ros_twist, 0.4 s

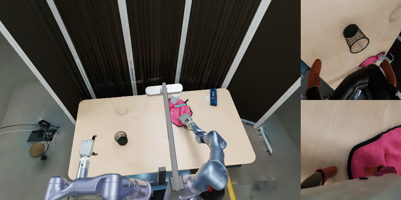R 519 -234 25, -5 17 -98, 94 33 0, 48, tips -7 93 123, -17 132 144, -21 86 87, -36 86 75, -51 88 65. L 321 409 217, 37 -54 -75, 89 -1 45, 104, tips 34 64 135, 45 156 135, 39 78 83, 51 81 67, 66 79 55. Camera -162 50 1397, 57 -2 -82, -7 -100 -3

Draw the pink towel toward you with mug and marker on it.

right_twist: {linear: {x: -0.001, y: 0.002, z: -0.022}, angular: {x: 0.00, y: 0.00, z: 0.00}}
right_gripper: {position: 0.046}
right_thumb: {thumb_x: 0.000, thumb_y: 0.000, thumb_z: 0.000}
right_index: {index_x: 0.000, index_y: 0.000, index_z: 0.000}
right_middle: {middle_x: 0.000, middle_y: 0.000, middle_z: 0.000}
right_ring: {ring_x: 0.000, ring_y: 0.000, ring_z: 0.000}
right_little: {little_x: 0.000, little_y: 0.000, little_z: 0.000}
left_twist: {linear: {x: 0.000, y: 0.000, z: 0.000}, angular: {x: 0.00, y: 0.00, z: 0.00}}
left_gripper: {position: 0.103}
left_thumb: {thumb_x: 0.000, thumb_y: 0.000, thumb_z: 0.000}
left_index: {index_x: 0.000, index_y: 0.000, index_z: 0.000}
left_middle: {middle_x: 0.000, middle_y: 0.000, middle_z: 0.000}
left_ring: {ring_x: 0.000, ring_y: 0.000, ring_z: 0.000}
left_little: {little_x: 0.000, little_y: 0.000, little_z: 0.000}
